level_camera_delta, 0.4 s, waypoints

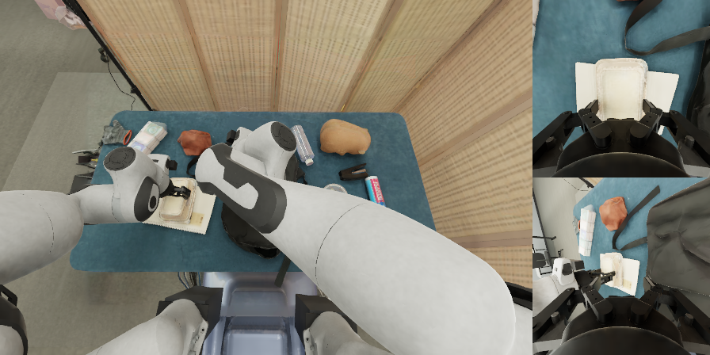R -148 634 248, -57 82 6, 81 58 -8, 85. L -337 768 218, -2 100 1, 100 2 -6, 85. Camera 835, 1 93 36, 100 -1 0

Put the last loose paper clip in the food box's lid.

R500500500500500500501 L500502501500500500500
